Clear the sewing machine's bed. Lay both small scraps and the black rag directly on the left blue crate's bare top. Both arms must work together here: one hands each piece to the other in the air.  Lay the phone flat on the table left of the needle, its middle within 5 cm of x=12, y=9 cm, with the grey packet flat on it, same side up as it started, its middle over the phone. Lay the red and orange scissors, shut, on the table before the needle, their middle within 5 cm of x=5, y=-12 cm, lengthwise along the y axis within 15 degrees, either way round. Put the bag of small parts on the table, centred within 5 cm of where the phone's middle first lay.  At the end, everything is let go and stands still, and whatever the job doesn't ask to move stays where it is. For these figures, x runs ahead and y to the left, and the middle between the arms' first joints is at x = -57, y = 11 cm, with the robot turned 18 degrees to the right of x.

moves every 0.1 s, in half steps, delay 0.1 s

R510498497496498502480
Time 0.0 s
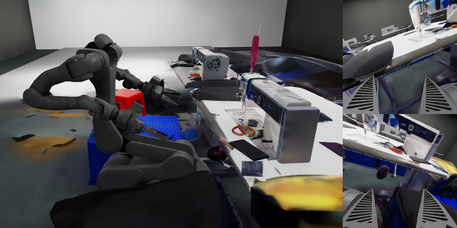C520 R497637541591541489503467405119e340597582 L512633677593536494482531407119e377570739

R518496496490494505480
R543486490481488508492
R563480484473484511500
R578466476469482511500
R584460474467480511500
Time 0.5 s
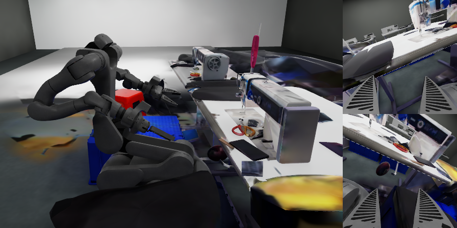C520 R505638539587548491515455412098e351611567 L512633677593536494482531407119e377570739

R591452467465480512500
R595452460465480512500e689542318
R598446452463478516500e695492324
R599444446464478518500
R602434432460476520500
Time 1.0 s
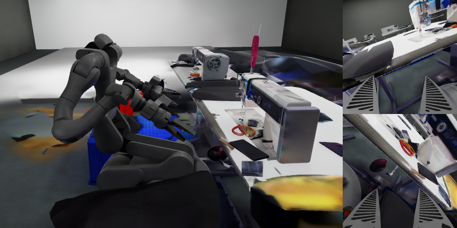C520 R525631531580560493540438433098e391623524 L512633677593536494482531407119e377570739

R596438432458472526500
R587436429461470528500e624356393
R577434428463472528500e602350415
R559438430468476521500
R548436441476480517500
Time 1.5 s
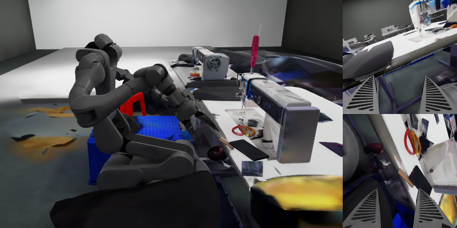C520 R544623518563577491571438467098e423596497 L512633677593536494482531407119e377570739

R534456458481482516500e539404472
R532444459485484512500
R528444463487486507500
R525448471488488505500
R522454478492488505500
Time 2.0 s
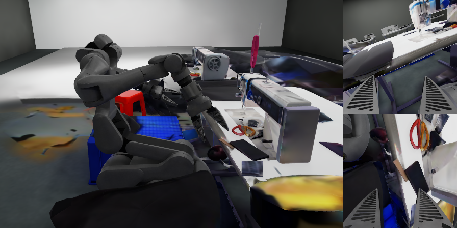C520 R549620510550586489585449488098e432576492 L512633677593536494482531407119e377570739

R522452480492488505500
R518460480493488507500
R522448484494488503500
R523450486494486503500
R517464488493486507500
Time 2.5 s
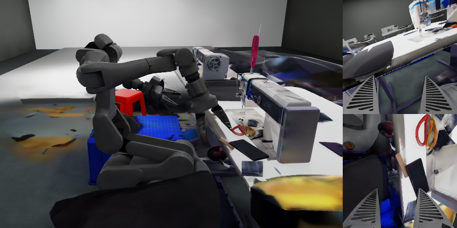C520 R550618506542590489591458501098e437564491 L512633677593536494482531407119e377570739

R519462486491482509500
R524454483491476511500
R532460479485468514500
R542462476479462514500
R564480481469462515500
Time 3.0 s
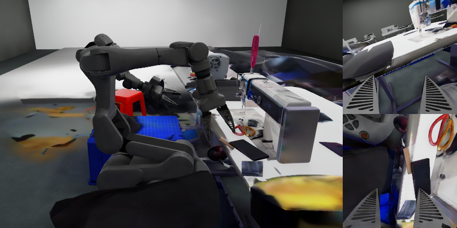C520 R553617500530594487593474524098e445551495 L512633677593536494482531407119e377570739

R585488483461466512500
R602504492452480507500e605468580
R610516497448492503500e606482598
R605504508457498496500
R582518514468502497500
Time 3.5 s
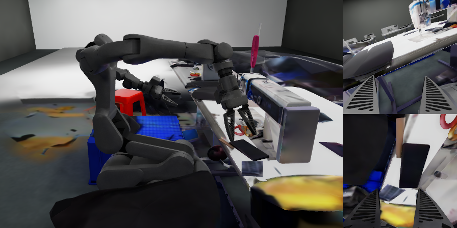C520 R575616495528587458589494546098e468544511 L512633677593536494482531407119e377570739

R549532507480502500500
R533538511490500501500
R516530502e519506530
R508524503e510494519
R511498507
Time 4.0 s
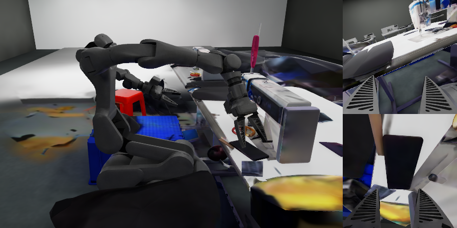C520 R584624496527580447589500545098e479549525 L512633677593536494482531407119e377570739

R509492505
R504496502
R502496502
hold
hold
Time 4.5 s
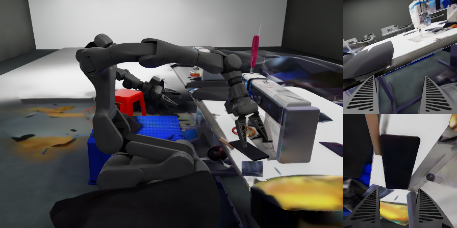C520 R586623497527580447589499545098e479548526 L512633677593536494482531407119e377570739

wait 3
R495510511498500500495
R490520521496500498495
R486524521494502497500
R486522520494502497500
R487518515496502496500e498478504
R491514509496502498500e501474508
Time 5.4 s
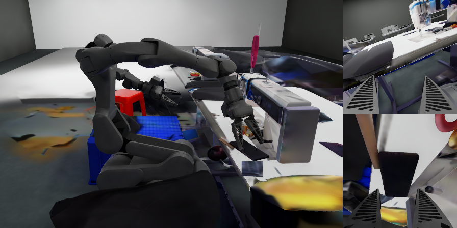C520 R583629502528578444590500545093e478547525 L512633677593536494482531407119e377570739

R504498516
R501500512498498498500
R498506504
R500504500
R500504498e503484510
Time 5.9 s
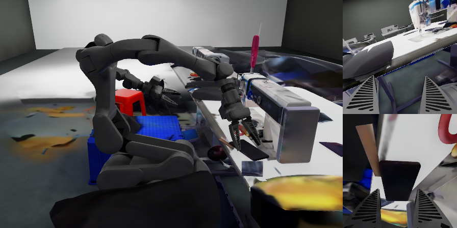C520 R582631504529577443589500545093e479544526 L512633677593536494482531407119e377570739

R500506498e503480514
R509494505
R506498501
hold
R500502498
